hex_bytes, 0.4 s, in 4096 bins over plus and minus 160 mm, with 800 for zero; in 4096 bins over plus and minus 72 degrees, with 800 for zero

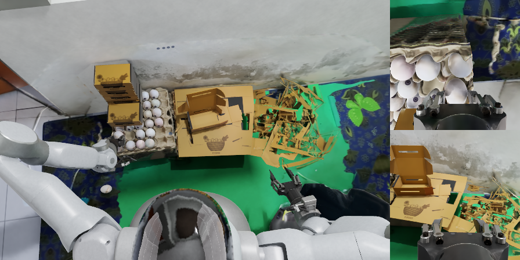R 337 1096 199, -17 60 78, 98 0 21, 60. L -351 1241 384, -6 83 56, -100 -1 -10, 42. Camera 1478, 1 95 32, 100 -1 0

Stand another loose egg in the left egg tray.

8008008008008008005E38688118957FC8017FA9D3
